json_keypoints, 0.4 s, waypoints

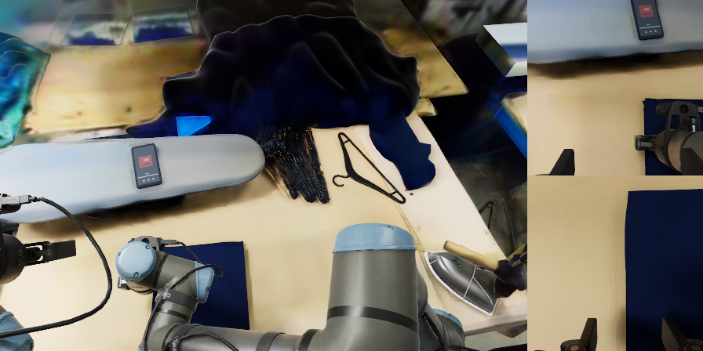R 407 285 77, 18 15 -97, -5 -99 -16, 57. L 379 378 430, 48 -2 -88, -2 -100 1, 87. Camera 77 26 1013, 57 -9 -82, -16 -99 0
{"right": {"points": [385.5, 266.9, 194.0, 408.7, 323.0, 83.6, 404.7, 247.2, 71.0]}, "left": {"points": [321.4, 380.4, 535.4, 377.3, 324.0, 430.6, 379.8, 431.3, 429.2]}}

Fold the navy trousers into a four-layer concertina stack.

{"right": {"points": [384.1, 231.0, 288.9, 408.1, 302.4, 181.1, 402.5, 196.5, 163.3]}, "left": {"points": [321.4, 380.5, 535.4, 377.3, 324.0, 430.6, 379.8, 431.4, 429.2]}}
